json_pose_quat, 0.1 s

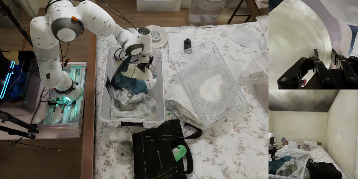R 543 133 154, 8 -9 -99, 78 63 1, 34. Camera 442 -548 1196, 1 45 -89, 100 -4 0
{"arm": {"position": [0.543, 0.133, 0.154], "rotation": [0.057, 0.429, 0.901, -0.023], "gripper": 0.034}}

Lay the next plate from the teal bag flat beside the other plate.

{"arm": {"position": [0.546, 0.148, 0.179], "rotation": [0.055, 0.433, 0.900, -0.022], "gripper": 0.000}}
